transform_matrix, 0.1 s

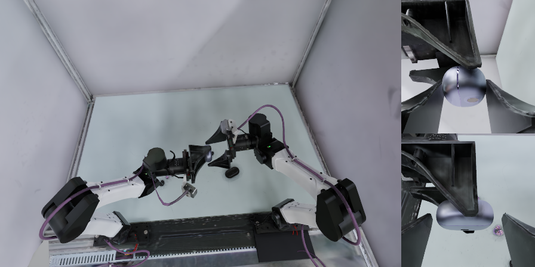R 215 -46 233, -1 99 -13, 100 1 1, 85. L 209 -39 231, 5 -100 -2, -2 2 -100, 49. Camera -186 2 956, 56 -3 -83, -7 -100 -2
right matrix: -0.009 1.000 -0.013 0.215 0.134 0.014 0.991 -0.046 0.991 0.007 -0.134 0.233; gripper: 0.085
left matrix: -0.999 -0.018 0.050 0.209 -0.050 0.021 -0.999 -0.039 0.017 -1.000 -0.022 0.231; gripper: 0.049

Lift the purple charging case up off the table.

right matrix: 0.003 1.000 -0.009 0.213 0.137 0.008 0.990 -0.046 0.990 -0.005 -0.137 0.228
left gripper: 0.004
